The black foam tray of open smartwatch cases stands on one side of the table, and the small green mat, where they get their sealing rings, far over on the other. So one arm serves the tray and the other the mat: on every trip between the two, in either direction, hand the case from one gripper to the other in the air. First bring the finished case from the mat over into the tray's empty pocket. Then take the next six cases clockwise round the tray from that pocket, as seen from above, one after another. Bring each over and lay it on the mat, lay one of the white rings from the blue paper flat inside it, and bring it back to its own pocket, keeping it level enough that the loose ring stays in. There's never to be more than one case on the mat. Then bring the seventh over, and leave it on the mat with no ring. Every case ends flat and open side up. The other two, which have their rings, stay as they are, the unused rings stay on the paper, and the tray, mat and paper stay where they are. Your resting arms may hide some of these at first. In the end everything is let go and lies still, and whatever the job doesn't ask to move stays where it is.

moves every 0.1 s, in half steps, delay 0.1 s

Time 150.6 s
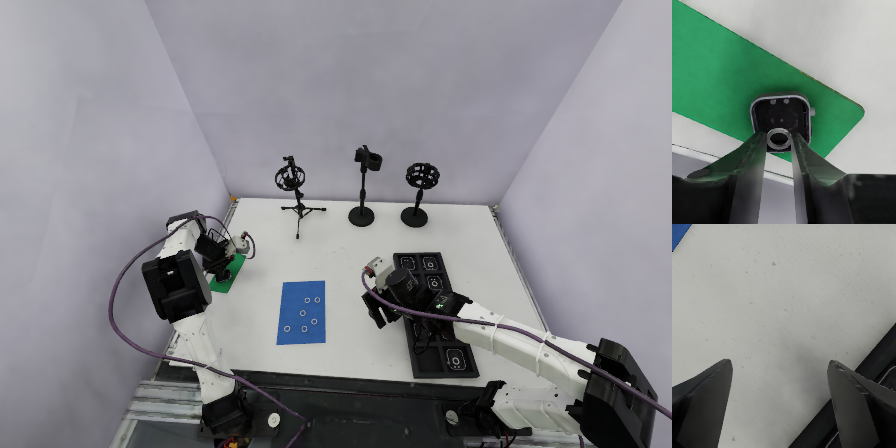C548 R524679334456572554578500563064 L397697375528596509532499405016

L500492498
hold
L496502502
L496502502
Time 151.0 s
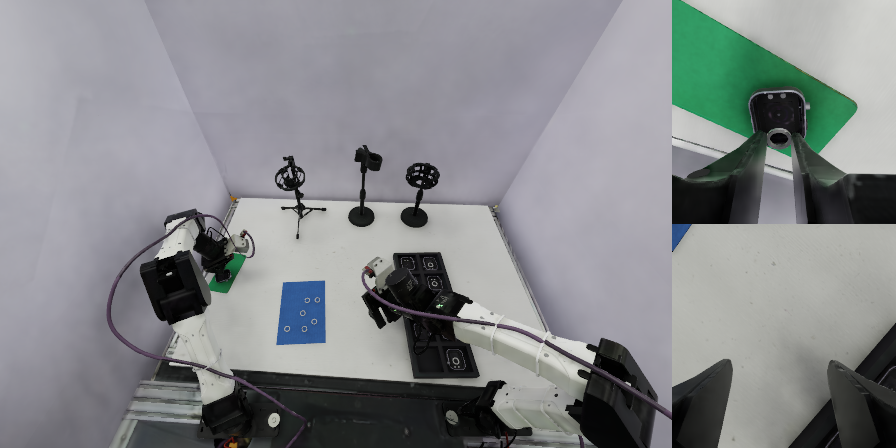C548 R524679334456572554578500563064 L397696375529595509532499405016

L496502502
L496502502
L498502502
L498502504
L500504502
L500504502
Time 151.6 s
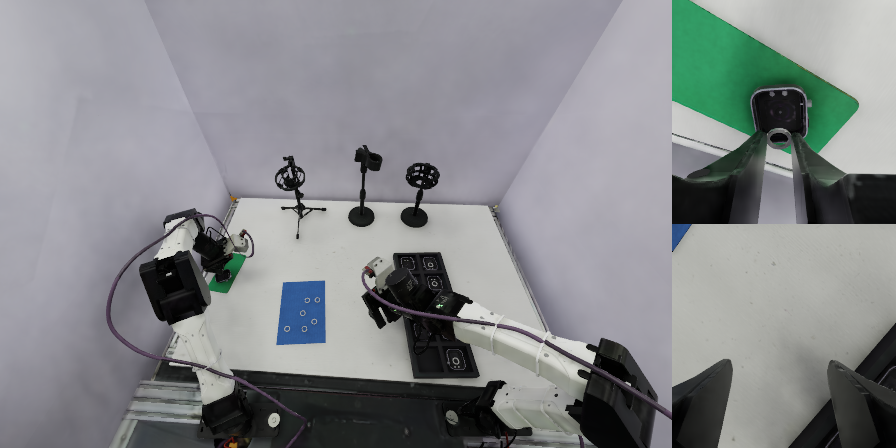C548 R524679334456572554578500563064 L397695375528595510532500405016

L500506500
L500506500
L500506500
L500506500
L500506500
L495518509502490500500
L488530517506482501500
L489540511504482500500
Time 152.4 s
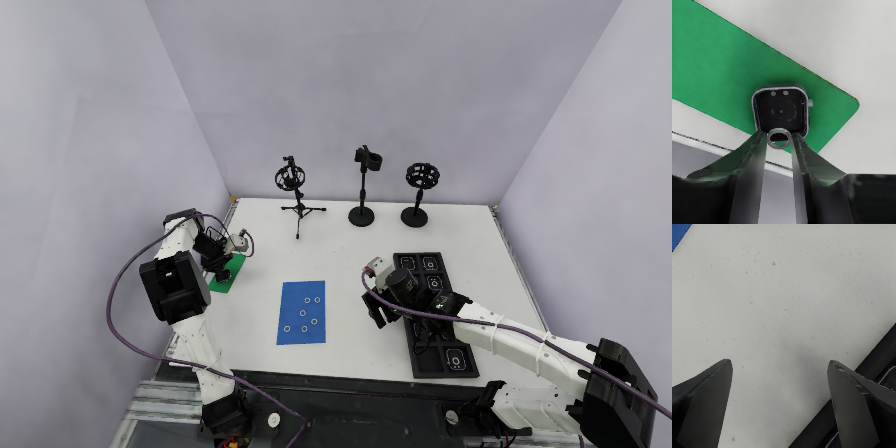C548 R524679334456572554578500563064 L397696376528595511535501406016

L494548499500488498500
L499544492496494496500
L503540490
L505536491
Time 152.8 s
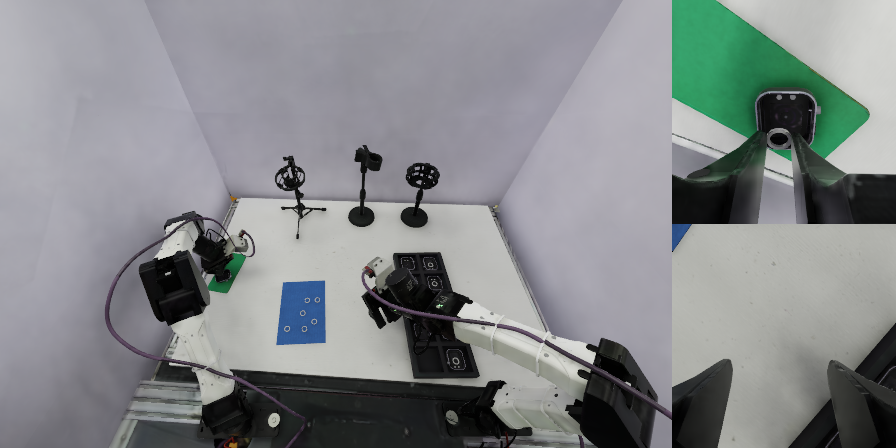C548 R524679334456572554578500563064 L396699376527595513539501408016

L507536487494498497500
L505528489
L503522494
L503522494
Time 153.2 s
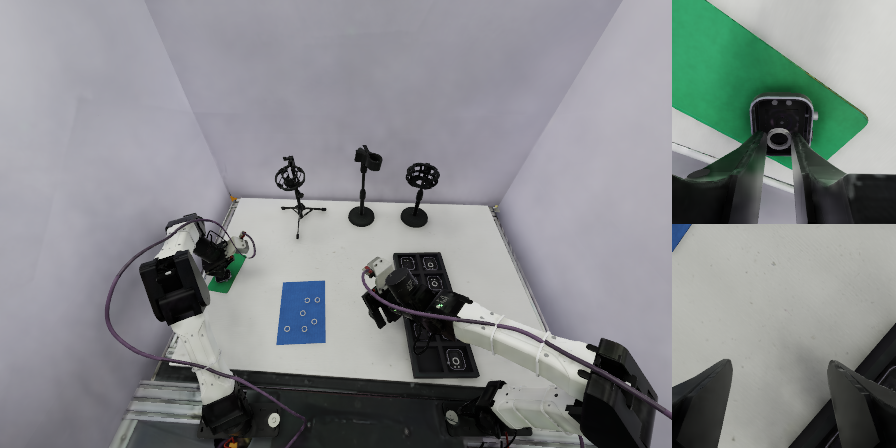C548 R524679334456572554578500563064 L396701375528595512540500408016

L503522494
L503522494496500498514
L503520494496500498507
L503514494498502498505
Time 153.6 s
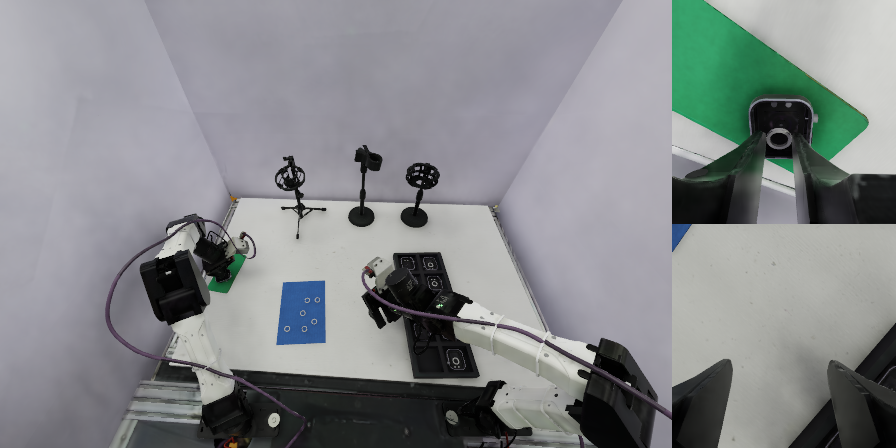C548 R524679334456572554578500563064 L396702375528595511540499408027

L502506496
L500472500
L500442500504502502500
L498432504
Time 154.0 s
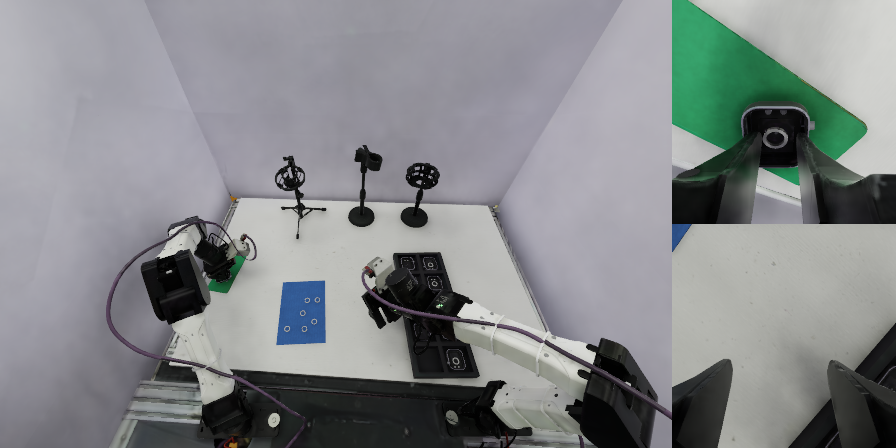C548 R524679334456572554578500563064 L396703374528595510540498408024

L499428506506500501500
L471432495488492545540
L446438481468482587540
L479458494467492592534
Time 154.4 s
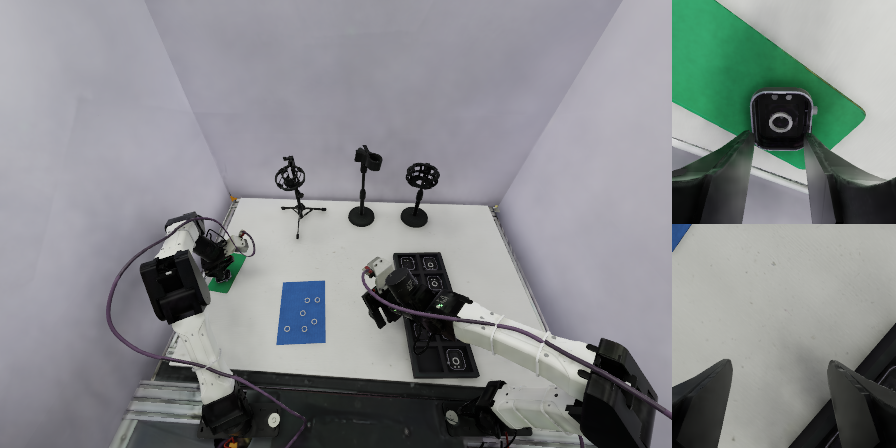C548 R524679334456572554578500563064 L393699374518598507543498410062

L530474515471508577507
L534506519482510548500
L509532511489504531500
L482534498494498521500
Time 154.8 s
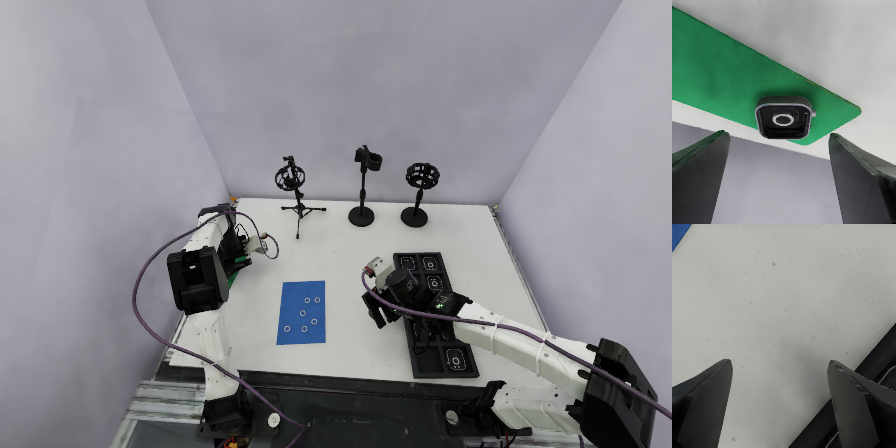C548 R524679334456572554578500563064 L402700377493600496538499407068

L471530489496494516500
L477520490495496513500
L481512492495498511500
L482502496497500510500
